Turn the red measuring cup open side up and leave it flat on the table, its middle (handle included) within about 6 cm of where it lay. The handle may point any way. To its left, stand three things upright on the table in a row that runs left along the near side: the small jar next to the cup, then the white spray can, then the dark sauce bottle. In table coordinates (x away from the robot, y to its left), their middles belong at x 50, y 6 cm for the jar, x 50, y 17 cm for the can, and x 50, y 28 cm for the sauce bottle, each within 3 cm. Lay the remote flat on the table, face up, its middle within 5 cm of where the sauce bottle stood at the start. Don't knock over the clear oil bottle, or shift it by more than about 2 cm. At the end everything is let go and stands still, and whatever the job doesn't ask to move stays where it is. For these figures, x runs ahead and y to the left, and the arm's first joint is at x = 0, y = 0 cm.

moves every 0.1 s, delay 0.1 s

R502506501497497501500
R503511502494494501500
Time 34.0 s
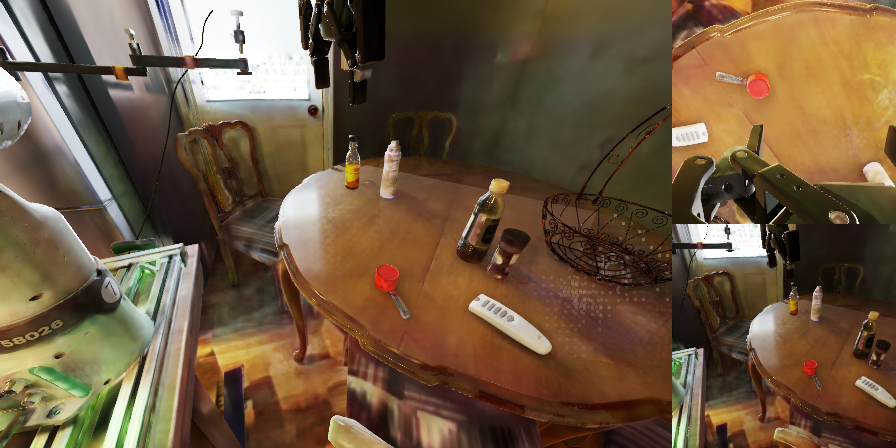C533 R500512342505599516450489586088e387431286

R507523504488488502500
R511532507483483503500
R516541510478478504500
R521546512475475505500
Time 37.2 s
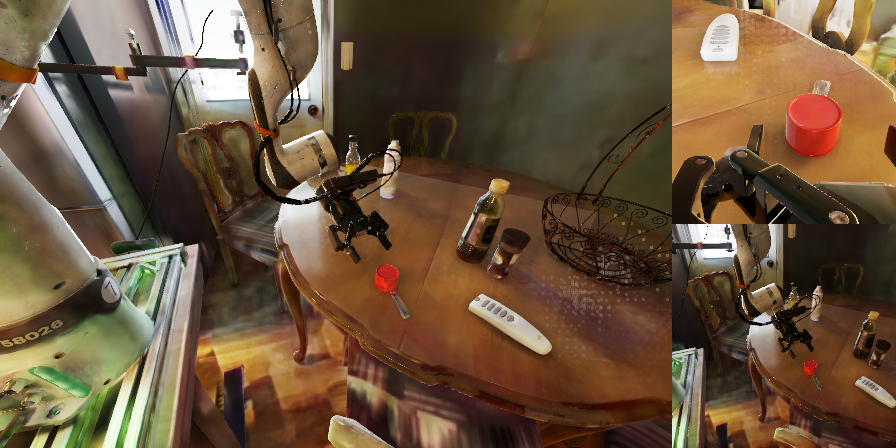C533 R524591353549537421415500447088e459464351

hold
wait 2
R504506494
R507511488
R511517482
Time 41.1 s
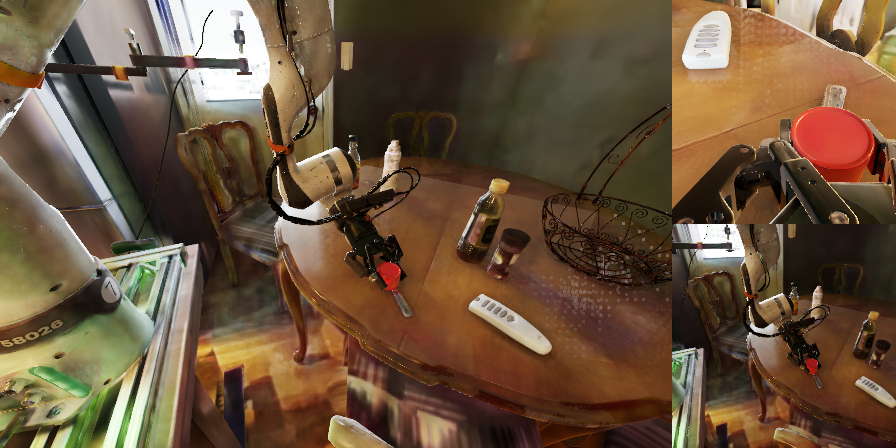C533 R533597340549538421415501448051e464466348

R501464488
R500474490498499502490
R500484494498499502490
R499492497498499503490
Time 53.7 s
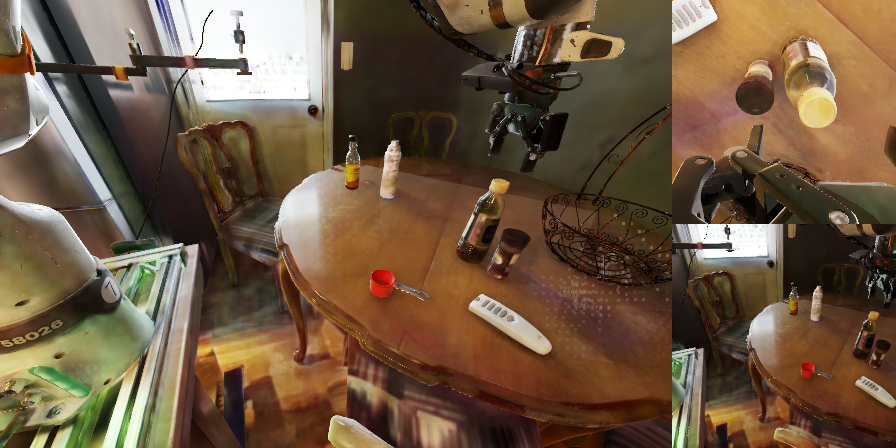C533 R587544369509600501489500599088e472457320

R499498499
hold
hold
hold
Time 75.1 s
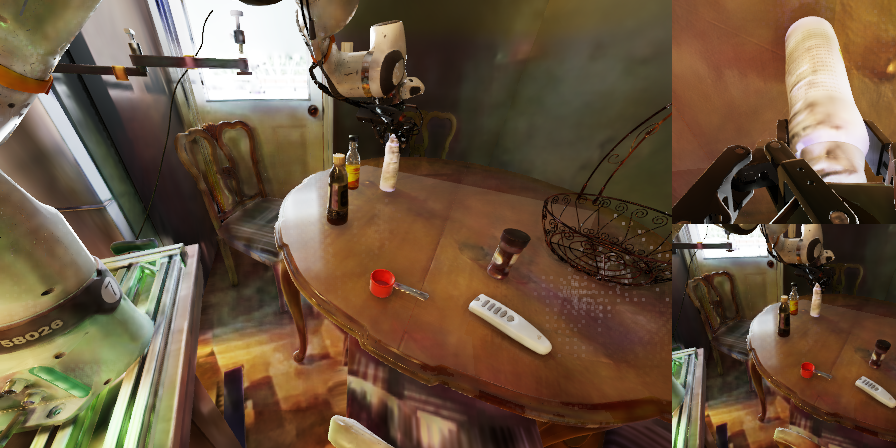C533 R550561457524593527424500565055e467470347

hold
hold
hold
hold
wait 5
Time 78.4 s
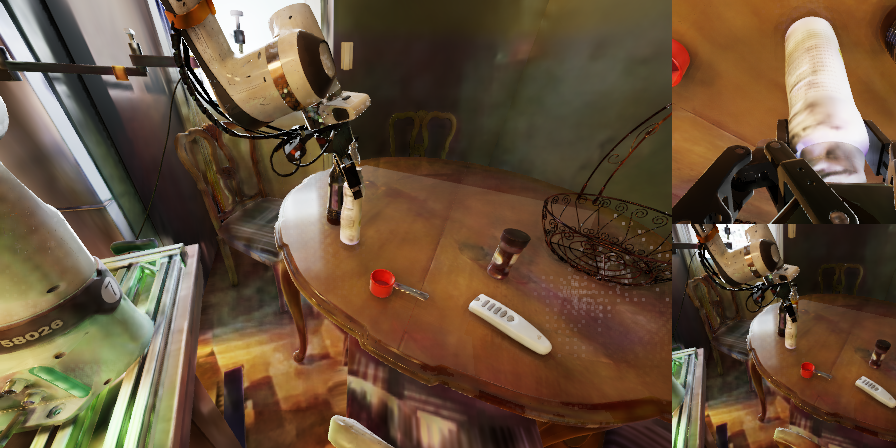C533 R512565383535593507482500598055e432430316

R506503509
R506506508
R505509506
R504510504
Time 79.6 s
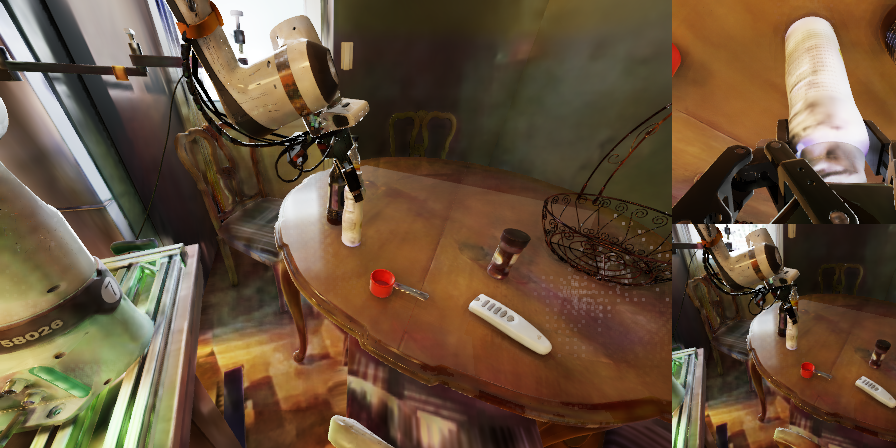C533 R513568385537593507481500598055e435431318

R502502502
R501502501
hold
hold
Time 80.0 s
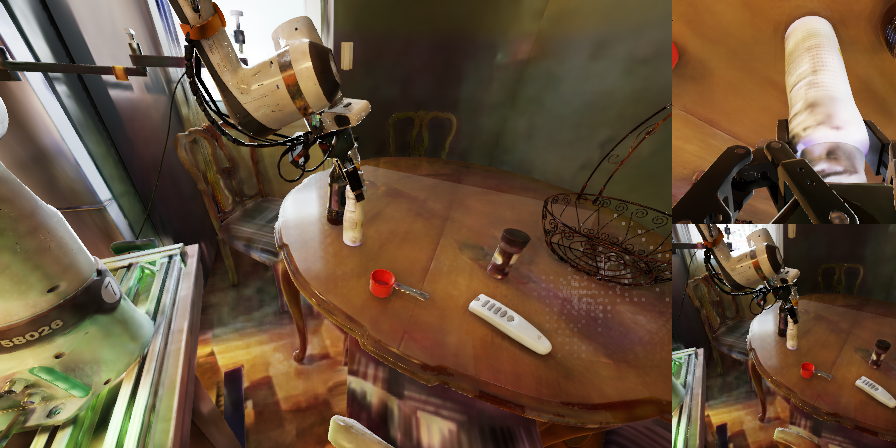C533 R514568386537593507481500598055e436432319

R499502499
R499502499
R499502499
R499502499
R499502499
R499502499
R499502499
R499501499
R499501499
R499501499
R499501499
R499501499
R499501499
R499501499500500500522
R499501499500500500522
R499501499500500500522
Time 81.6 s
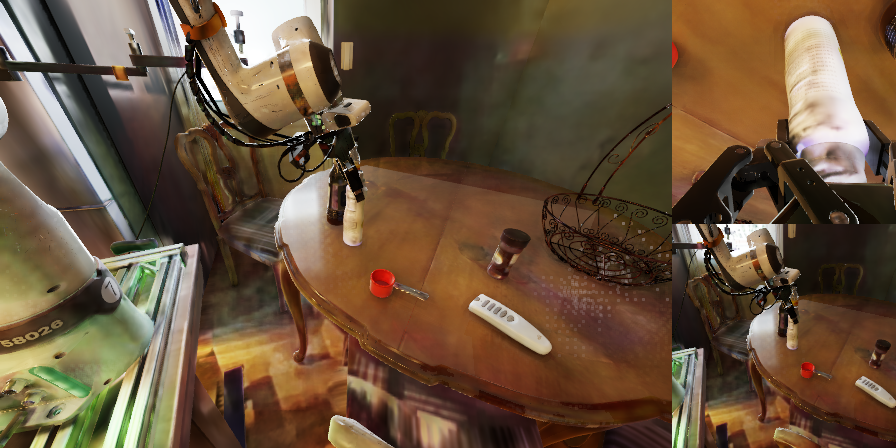C533 R514568386537593507481500598055e436432319

R499500500500500500515
R500496501501500499506
R501494501
R502493501
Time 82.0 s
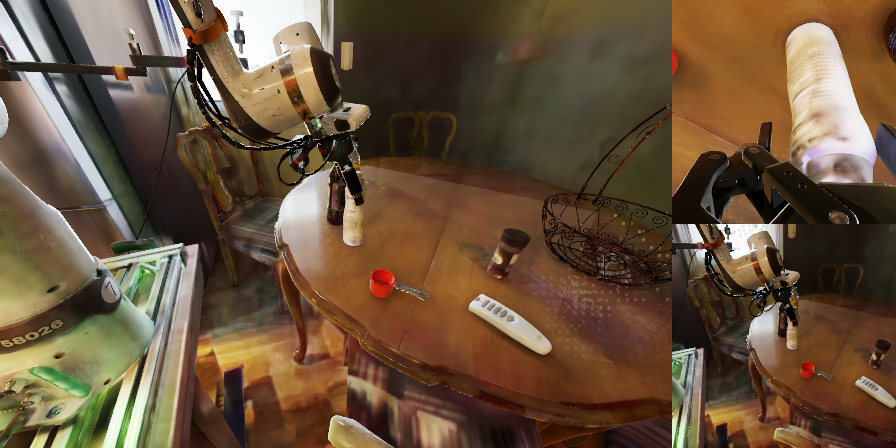C533 R513570386536593507481500598077e437432319

R501494500
R501494500
R501495500
R500496499
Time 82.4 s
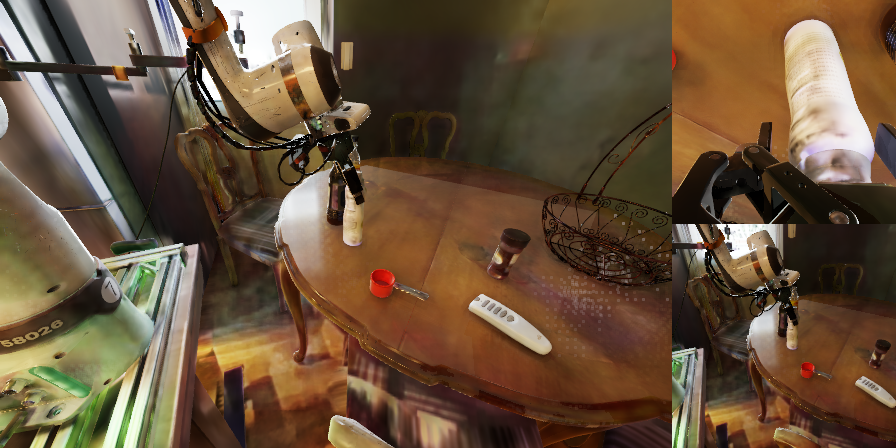C533 R513570386537593507481500598077e436432319

R500498499
R498488498
R497479498
R495458497
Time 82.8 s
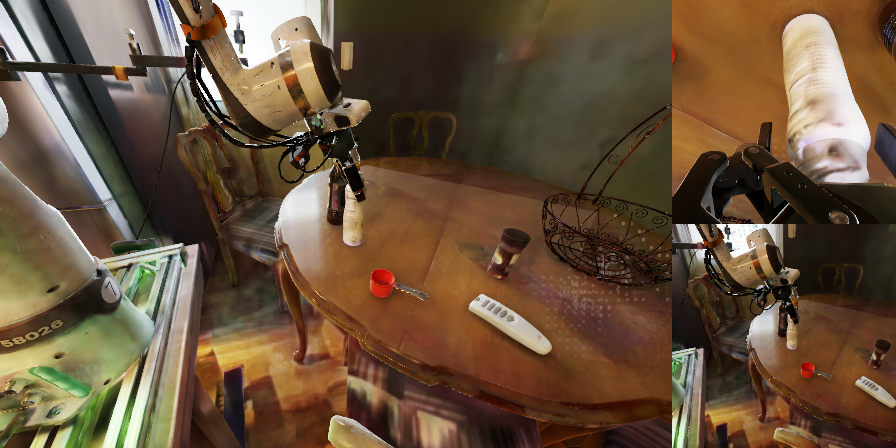C533 R514567386538592508482499598077e435431318

R491442495
R507444485496498503500
R525452476496497505500
R548476467496496507500
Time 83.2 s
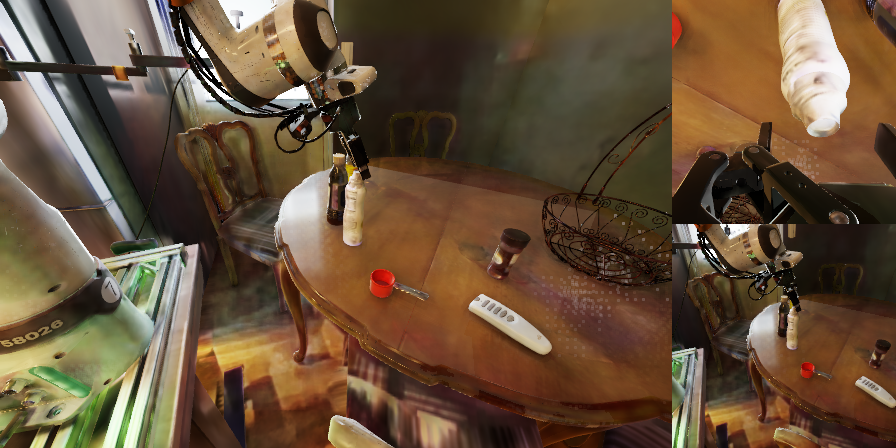C533 R517552387538592509483498598077e428429313

R568496464496496508500
R582513464495495509506
R588523468495495510506
R591530473495495510508
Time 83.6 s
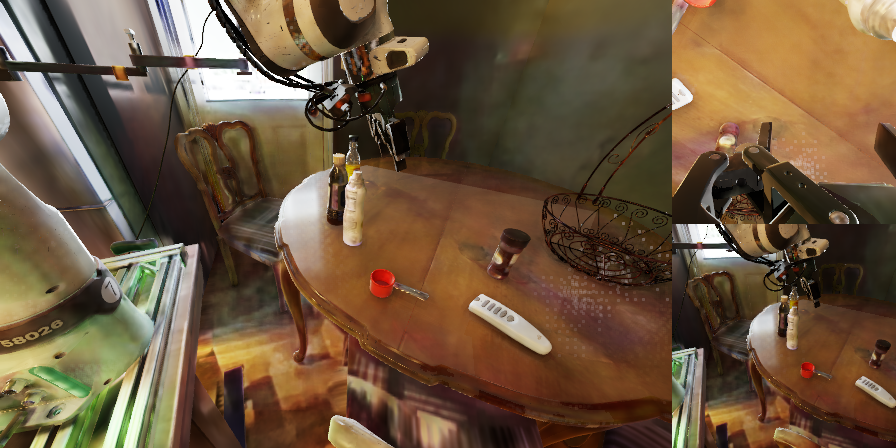C533 R534546375533594508481499598079e430429311

R592533477496495510500
R593536478497494510500
R593538479497494511500
R592541480498494511500
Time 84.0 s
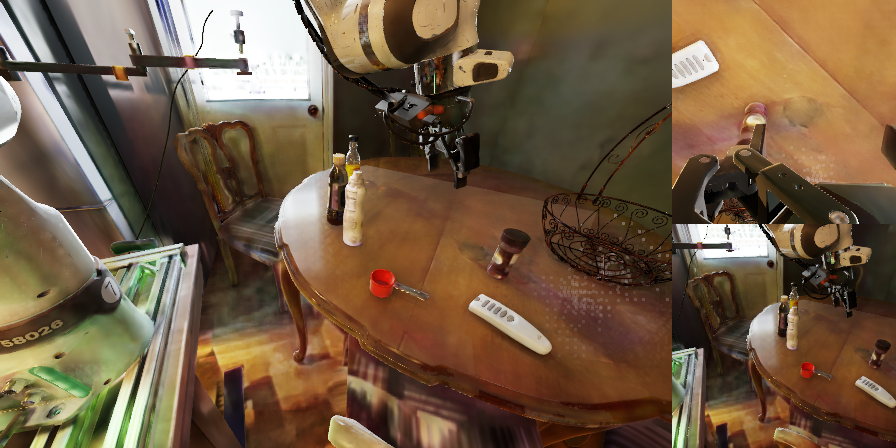C533 R560551364527596505479501598085e446436317

R591543482499494511500
R582544487500494510500
R573544490501495509500
R556539497502495508500
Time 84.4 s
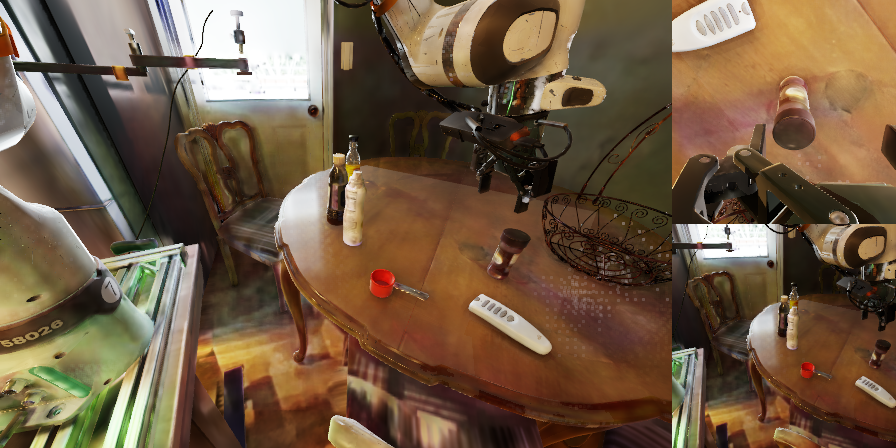C533 R583559354520598501476504597085e465449321

R543533501503496507500
R527524506503496506500
R515517509504497505500
R507512509504497504500
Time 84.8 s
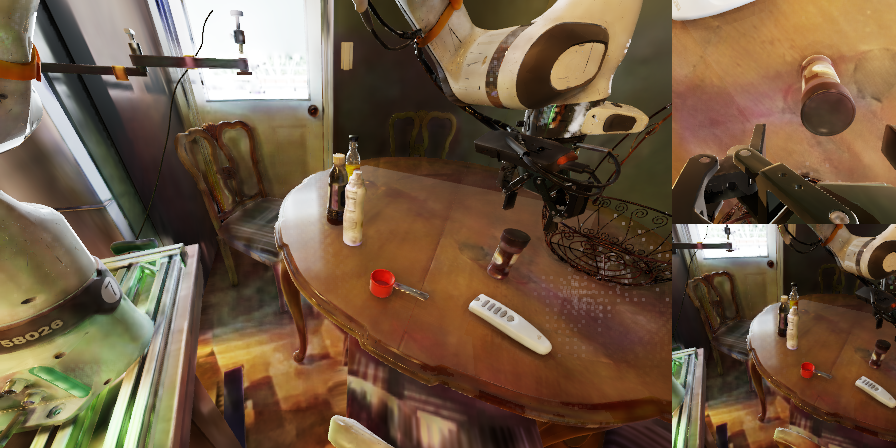C533 R595566351517599500474504596085e475461321

R502510509504497504500
R500509507504497504500
R499510506504498505500
R500510504503498504500
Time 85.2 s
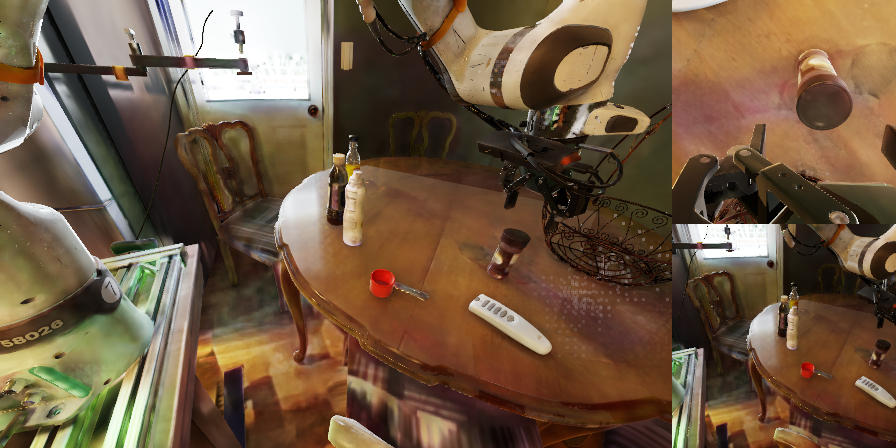C533 R596566353516599501473503596085e477463322

R501508502502499502500
R501505501
hold
hold
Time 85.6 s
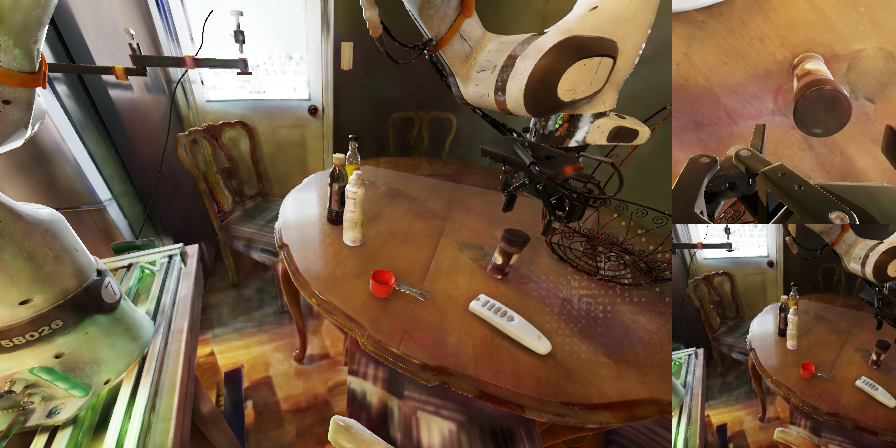C533 R597569353513599504472500596085e478466321

R499497501
R499498500
R498498499
R498499499
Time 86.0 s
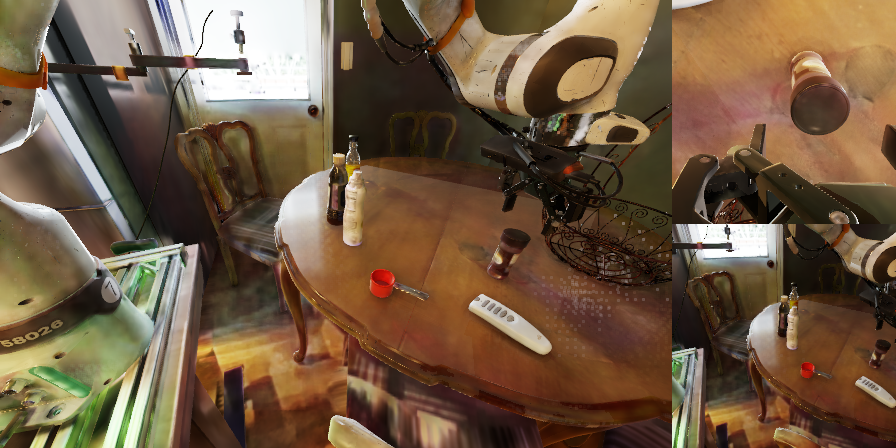C533 R597568354513599504472500596085e478466321

R498499499
R498499499
R498499499
R498499499
R498499499
R498499499
R498499499
R498499499
R498499499
R498499499
R496509499
R495518499
R496526500
R500531501
R506531503
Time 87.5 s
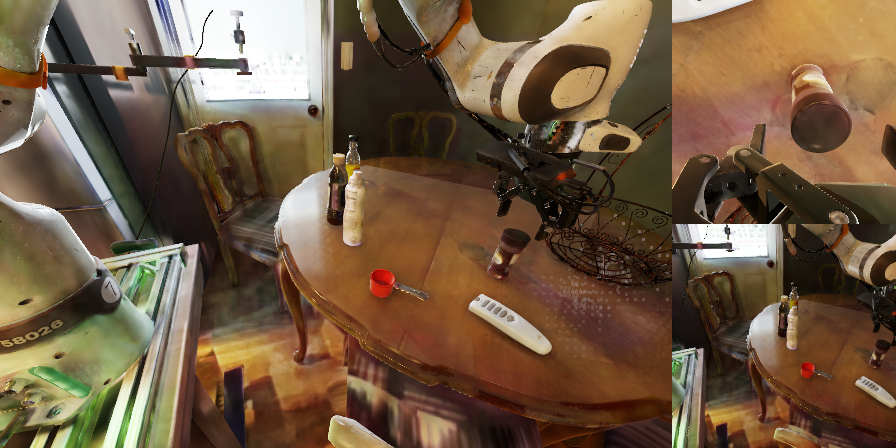C533 R594572353511599503472500596085e479466321

R510532504
R512528504501500497500
R513523505501500497500
R513516505501500497500
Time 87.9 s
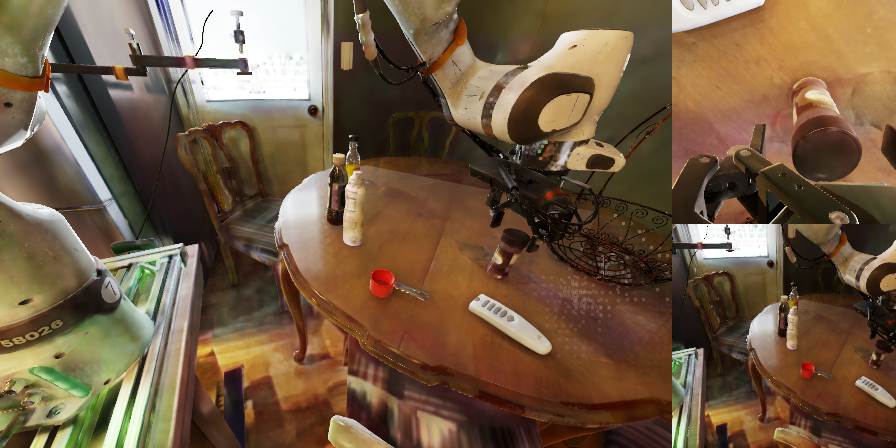C533 R593579353510599503472500596085e480468322

R514510505501500497500
R514507505501500496500
R514506506501500496500
R514506505501500497500
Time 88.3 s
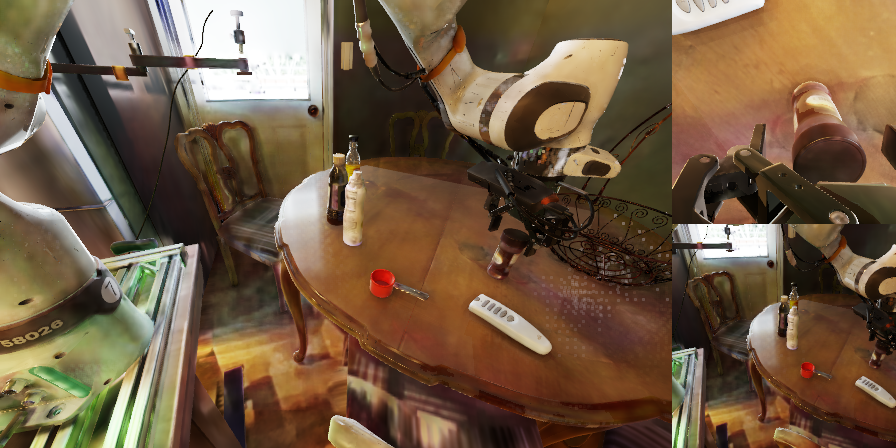C533 R593581353510599503472500596085e480469322

R513507505501500497500
R512507505
R510506504
R506504503500500499460
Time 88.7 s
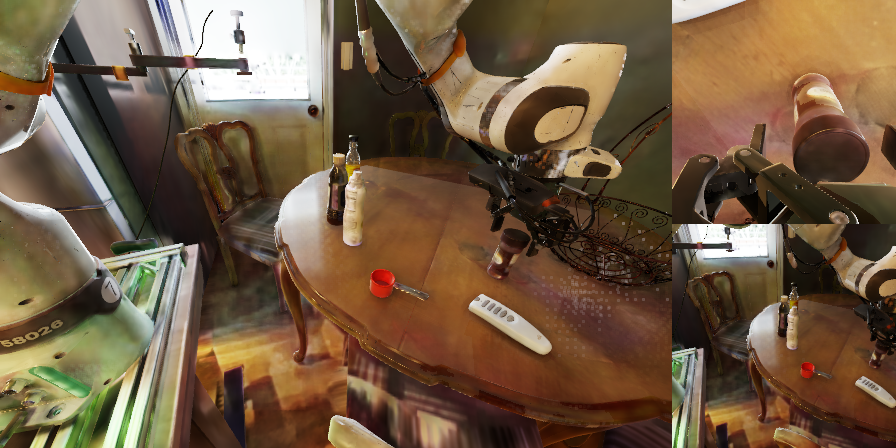C533 R595582353512599503472500596085e481471322

R503501502500500499460
R501499501500501500460
R500498500500501500460
R499498499500501500460
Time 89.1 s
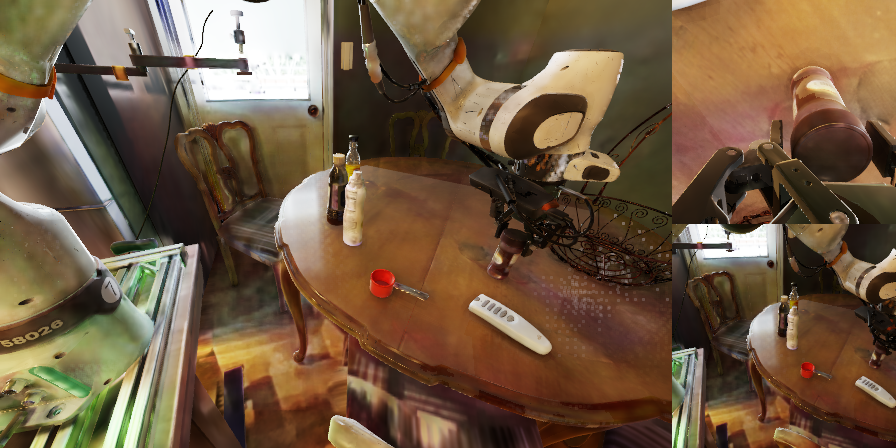C533 R597583354513599504471500596058e482472322

R498499499500500501460
R497499498500500501460
R497499499500500501460
R497499499500500501460
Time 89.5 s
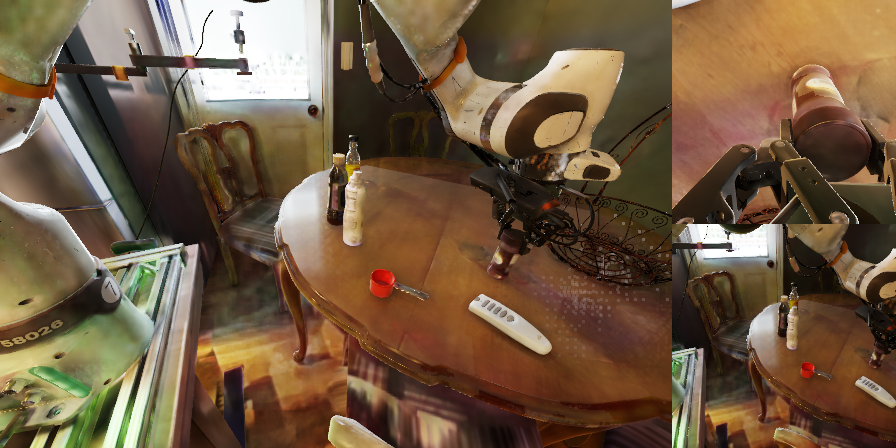C533 R597583354514599504472500596050e482472322

R497499499
R497499499
R497499498
R497499499
R497492499
R497485499
R497477499
R498470499
R498473499
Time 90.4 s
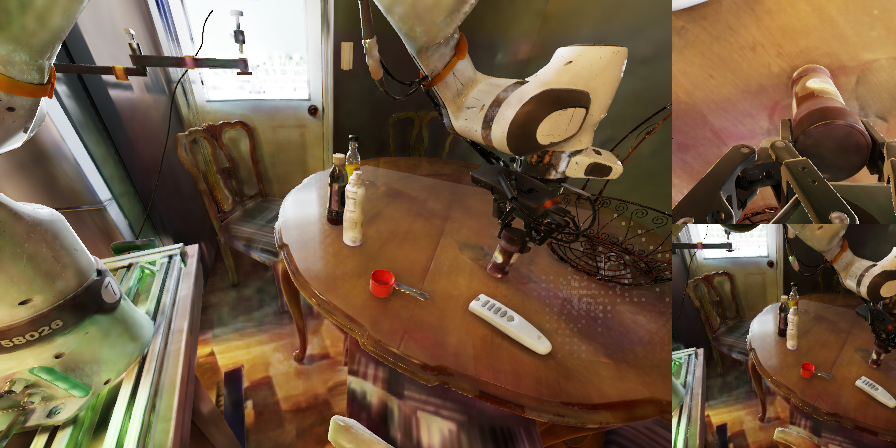C533 R597581354513599504472500596050e481472322

R498480499
R498488499
R498493498
R498495498
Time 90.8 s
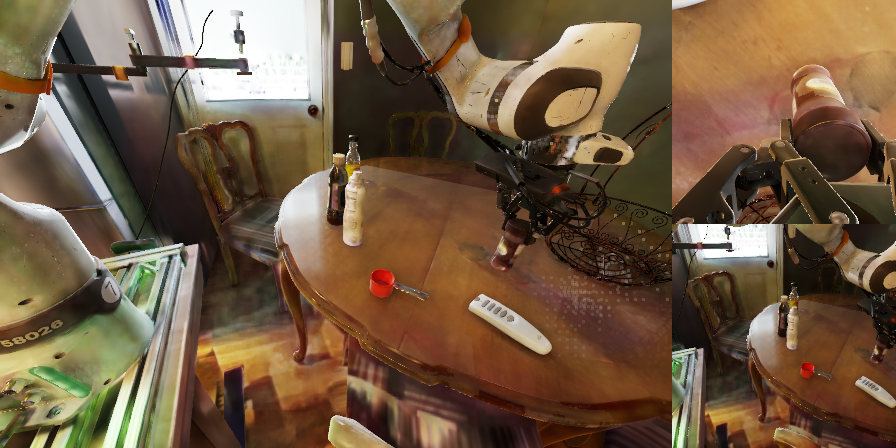C533 R597576354513599504472500596050e480469322

R498495498
R498495499
R498495499
R498496499
R498498499
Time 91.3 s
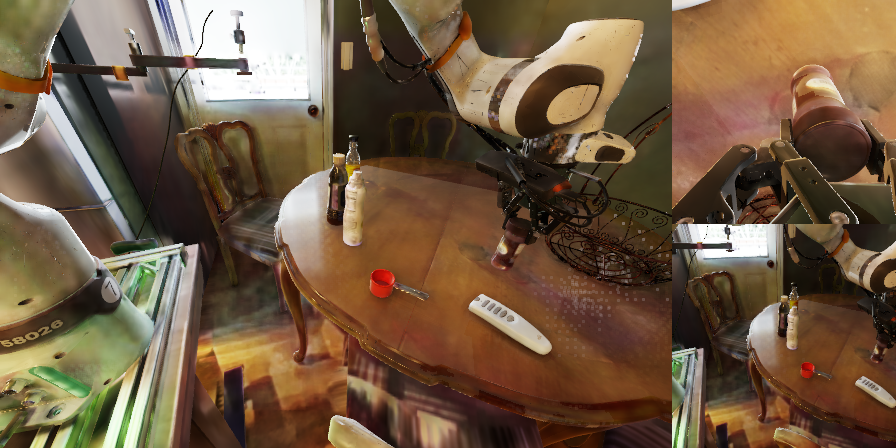C533 R597575354513599504472499596050e480469321

R498500499
R498501499
R499502499
hold
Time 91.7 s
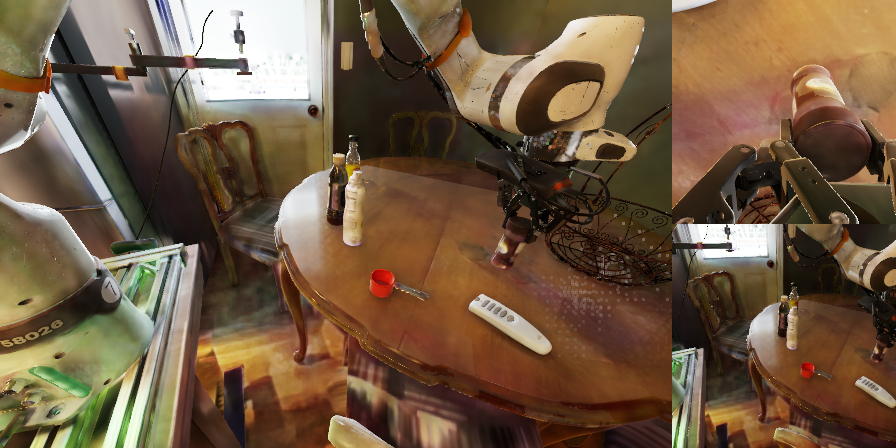C533 R597575354512599504472500596050e480469321

hold
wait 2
R491499505500498499490
R480498509500496499490
R462496515500493499490
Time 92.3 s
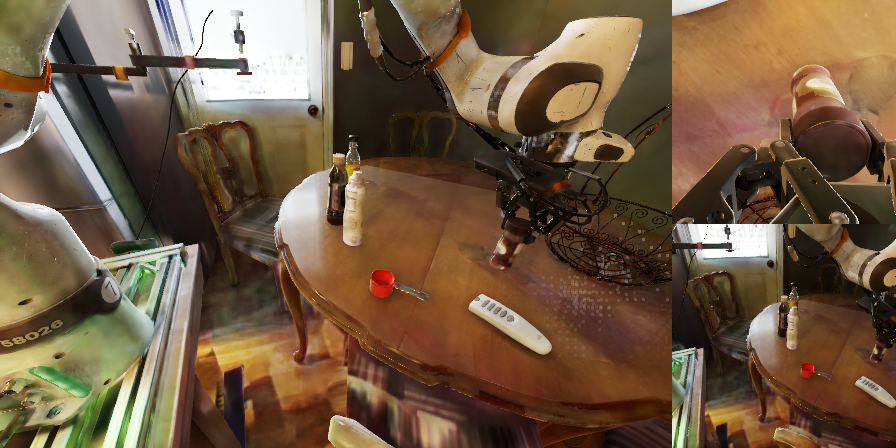C533 R595575354512599504471500596050e479467321

R448495519500490498490
R432493521500486498490
R420492520500484498490
R413492515500482498490
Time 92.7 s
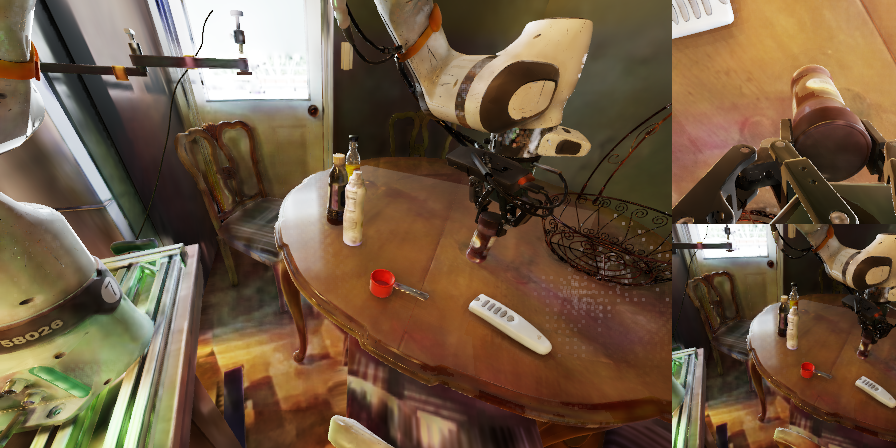C533 R582575361511599505463499593050e473459321

R410491510500482498490
R409492502500482498490
R410492497500482498490
R412493490500482497490
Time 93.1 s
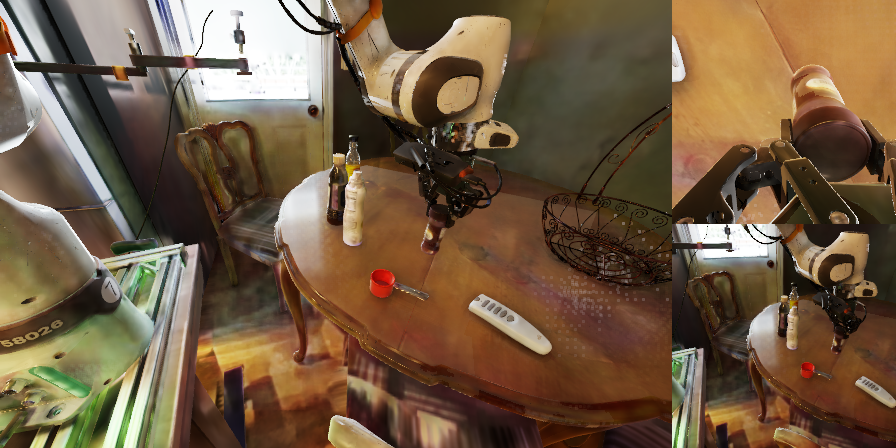C533 R556574366509599507448499585050e460445320

R415493486501482497490
R427498483501484497490
R438503482502487497490
R462510486502491497490
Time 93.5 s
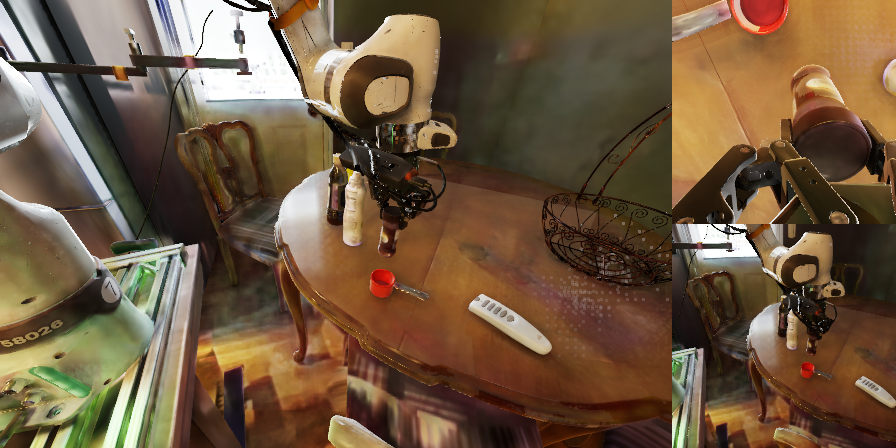C533 R530575364507599507434500575050e447436316

R483517491503495497490
R500513496503498497490
R509507500503499497490
R514503503503500497490
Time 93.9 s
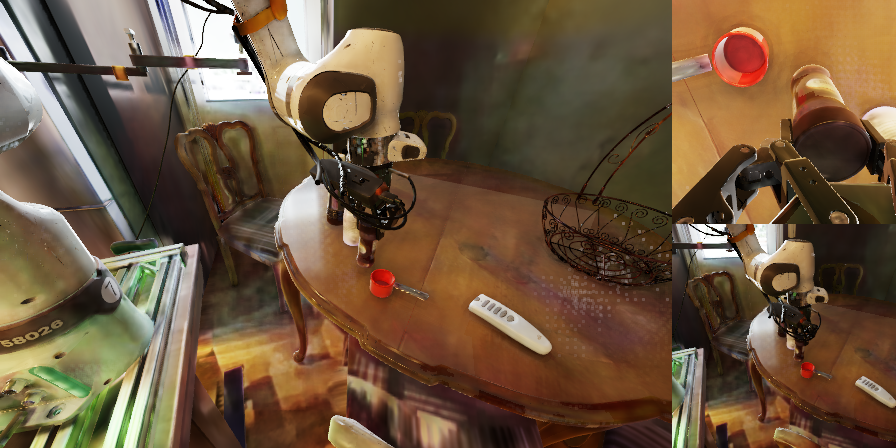C533 R519579360508599507430500571050e443434314

R516501505503500497490
R516501505503500498490
R515501504503500498490
R513504504
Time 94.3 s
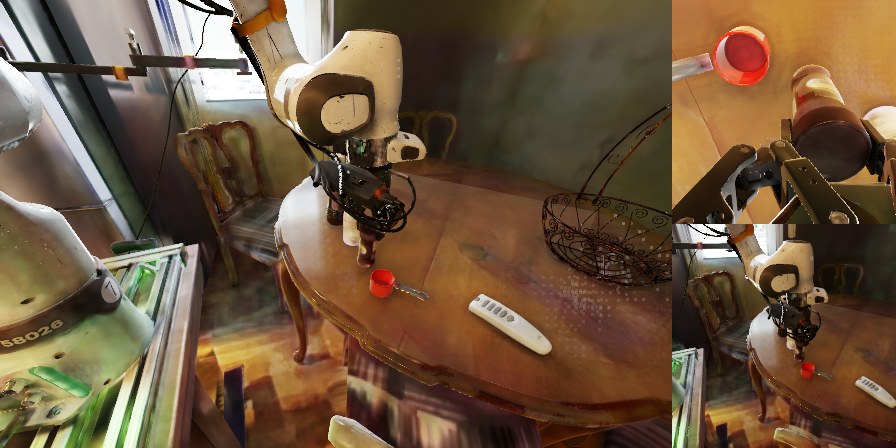C533 R520579360509599508430501571050e443434314

R511507504
R508510504
R506510504
R506509503
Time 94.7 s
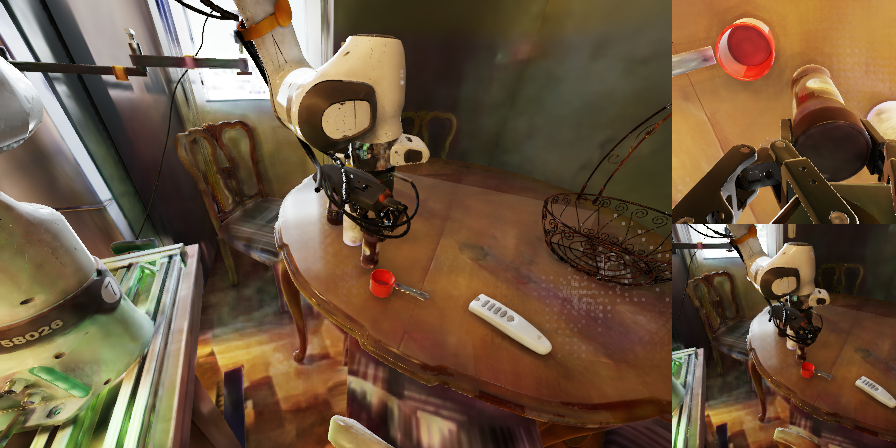C533 R521580360510599509430500571050e444434315

R506508503
R506505503
R505503502
R505502502
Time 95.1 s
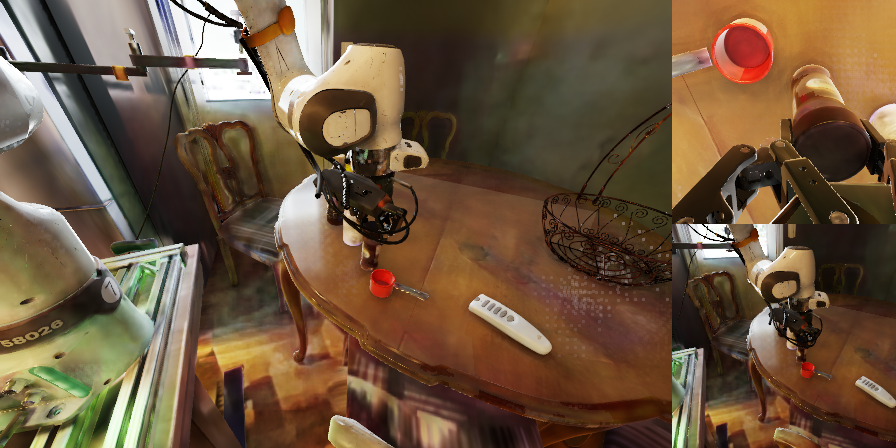C533 R521582360510599510430500571050e446435315

R505501502
R505501502
R505501502
R505501502
R503501501
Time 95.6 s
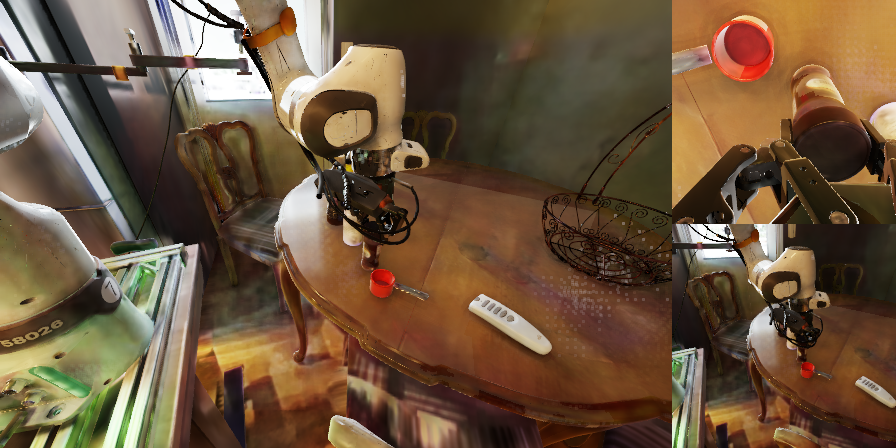C533 R522582361510599510430500571050e447436316

R502501500
hold
hold
hold
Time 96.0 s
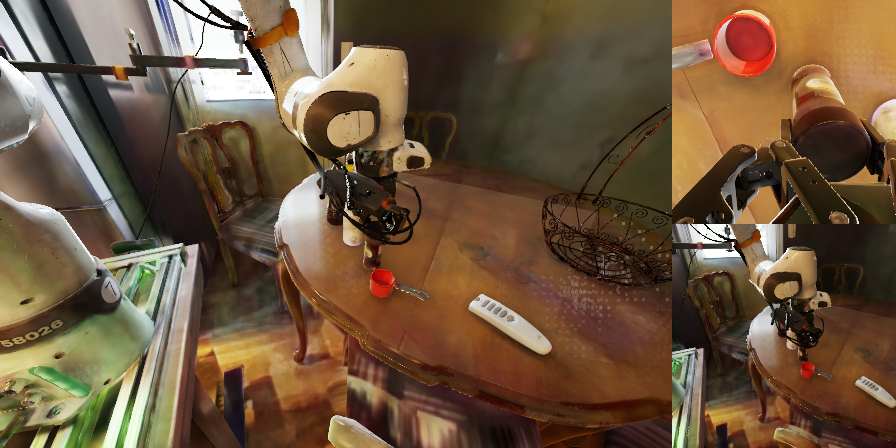C533 R523582361510599510430500571050e448436316

hold
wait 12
R498500500500500500522
R498500500500500500522
R498500500500500500522
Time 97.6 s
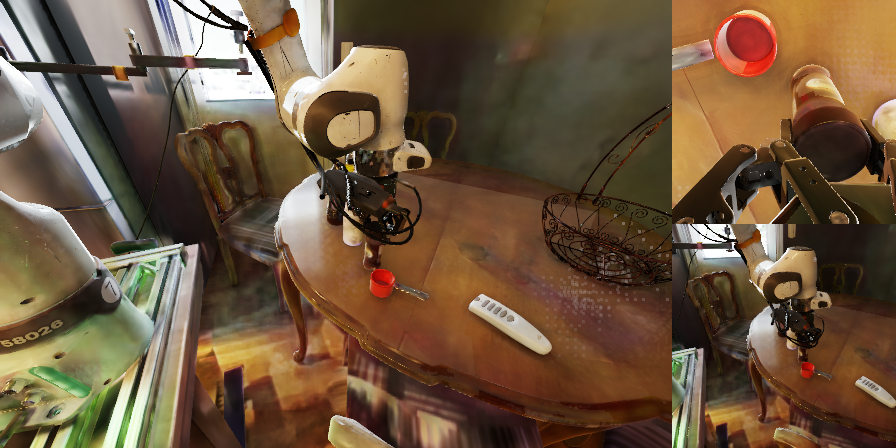C533 R523582361510599510430500571053e448436316

R499500500500500500515
R499500500500500500506
R500499500
hold
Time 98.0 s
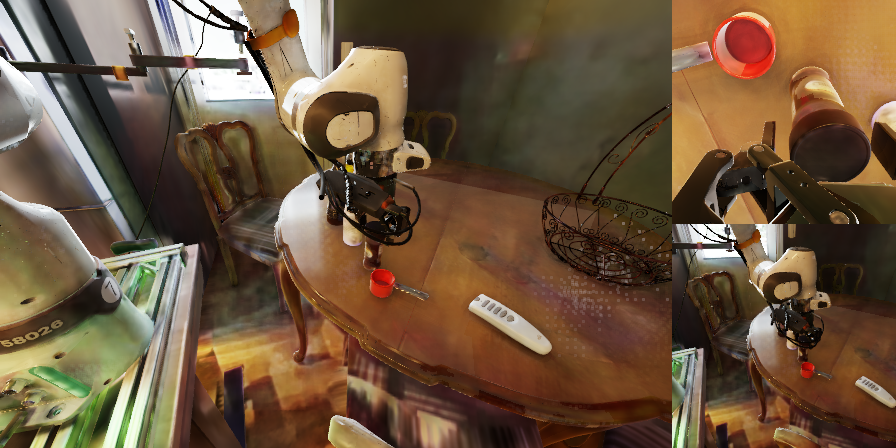C533 R523583361510599510430500571072e447436316

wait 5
R500488499
R499476499
R505461494500505500505
R510450488499511501505
R523460479499522501506
R535474471499531501500
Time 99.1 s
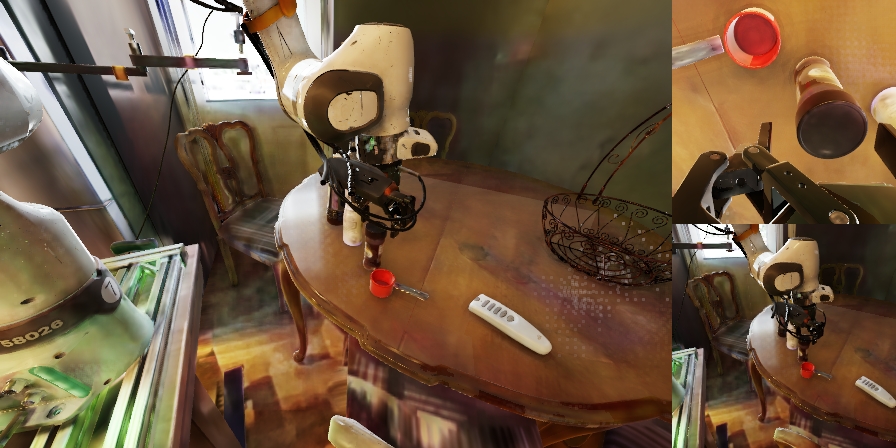C533 R525575360511599510434500575077e443434314

R542492466499537502500
R547504464499539502500
R550511466498540503500
R552515468498540503500
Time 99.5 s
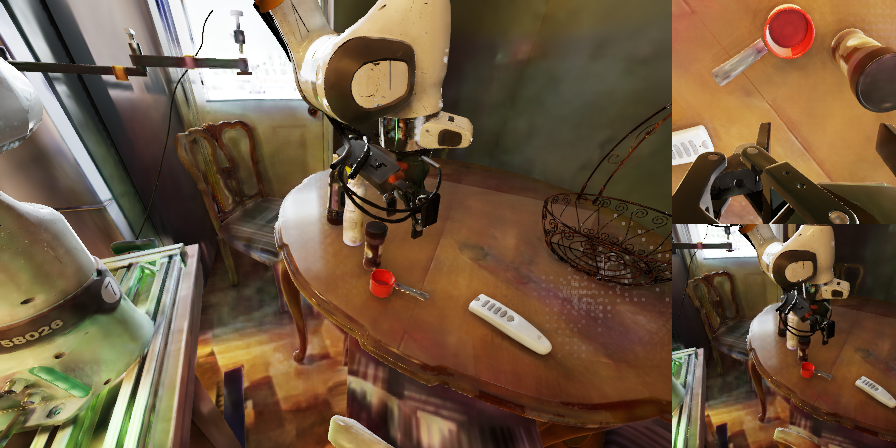C533 R536570350513599507464498593078e443433312

R553518469498541503506
R554519470498541503506
R554520470498541503507
R554521471498541503500
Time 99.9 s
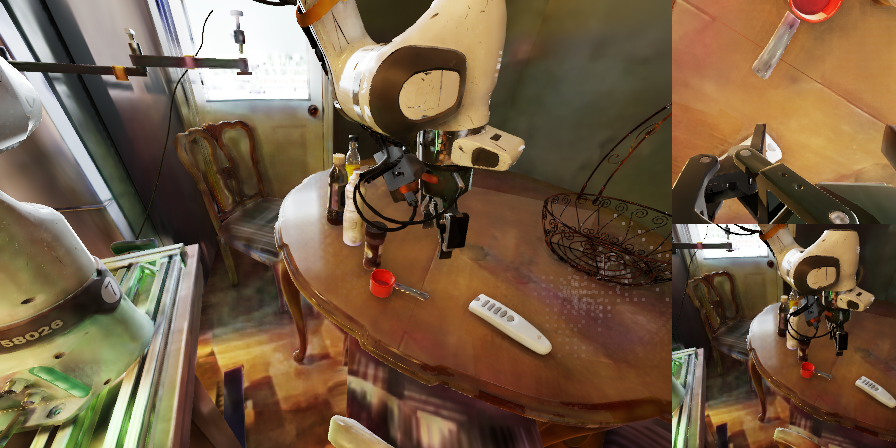C533 R549573340513599503503497600084e451438313

R554522471498541502500
R553523472498541502500
R552526473498541503500
R551528474498541503500
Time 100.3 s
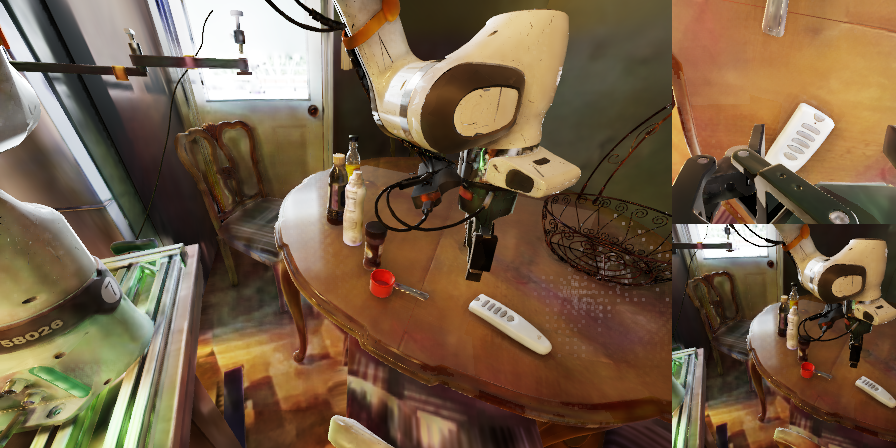C533 R563577331512599498542497591086e461445316

R547528477499538503500
R544528479499535502500
R534524484499527502500
R527520488498521502500
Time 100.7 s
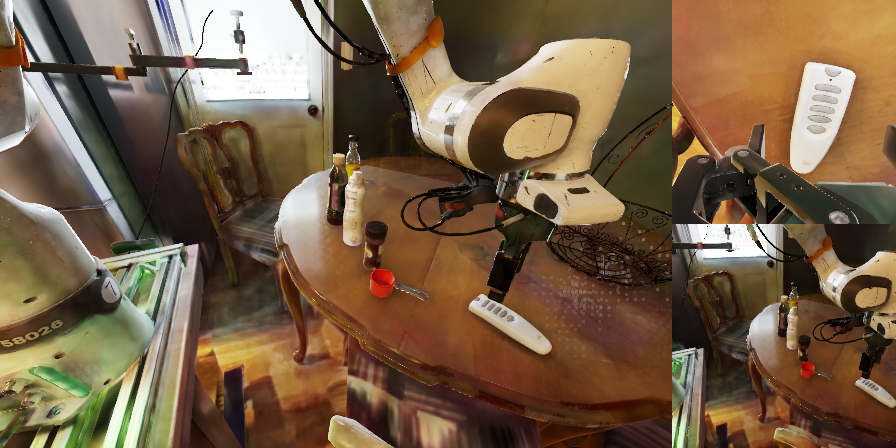C533 R575583324509599494571498570086e470453318

R517513494498514502500
R511508497499509502500
R506505499499506502500
R503503498499505502500
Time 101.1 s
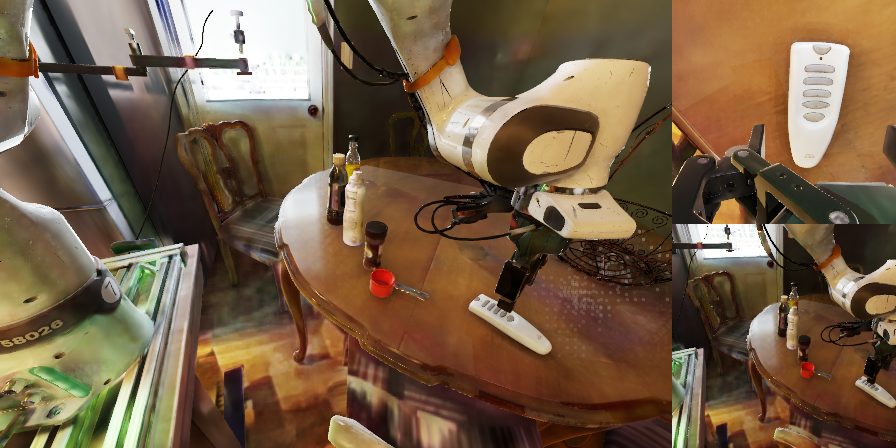C533 R580587322508599493579498562086e474459319

R502503498499504502500
R502504497499504502500
R502504498499503501500
R502504498
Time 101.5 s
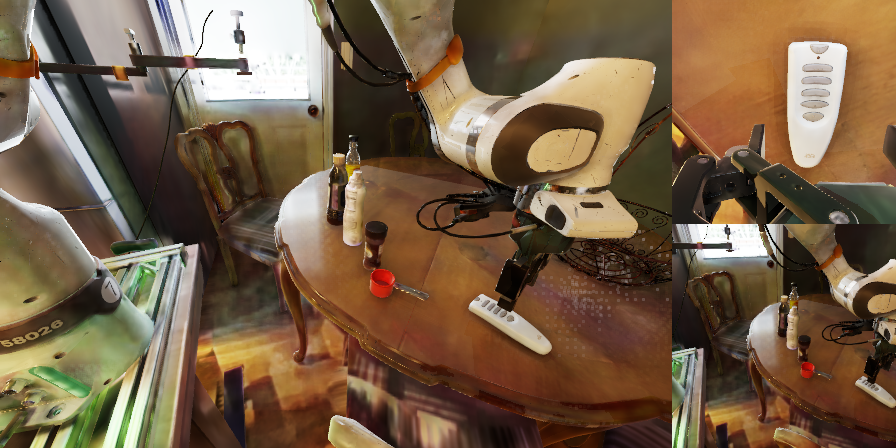C533 R580587322507600493580499559086e474459320

R501503499
hold
hold
R500498499
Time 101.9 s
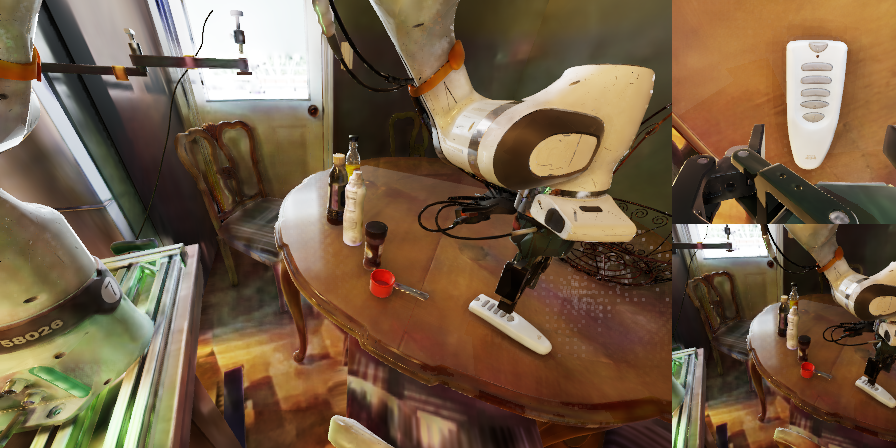C533 R580588322506599492581500558086e475461320

R499498499
R499498499
R499499500
R499499500
R499499500
R499499499
R499499499
R499499499
R499499499
R499499499
R499499499
R499499500
hold
R498508500
R498517500
R498527500
R500534500
